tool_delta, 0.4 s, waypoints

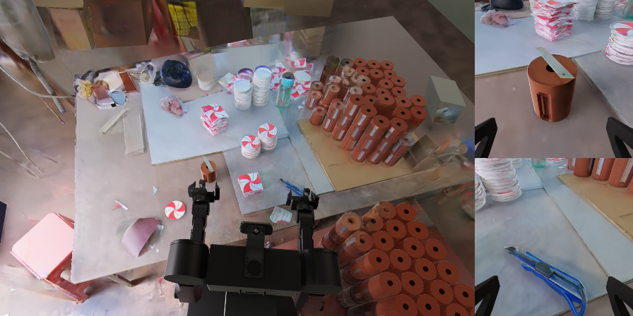R 328 1283 598, 8 37 92, 100 0 -8, 99. L -134 1270 636, 5 34 94, 100 -1 -5, 99. Camera 1384, 1 85 53, 100 -2 0

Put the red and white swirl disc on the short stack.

L429407383535476482500
